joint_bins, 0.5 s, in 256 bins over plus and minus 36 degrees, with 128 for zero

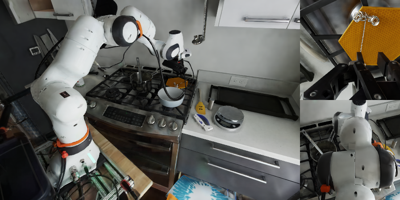R joints 4 44 -4 -83 7 147 -2, 809 18 147, 34 2 -94, 3 100 3, 30. Camera -77 -520 656, 58 56 -59, 68 -73 -2

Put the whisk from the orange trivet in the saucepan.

124 128 133 127 121 130 132 87
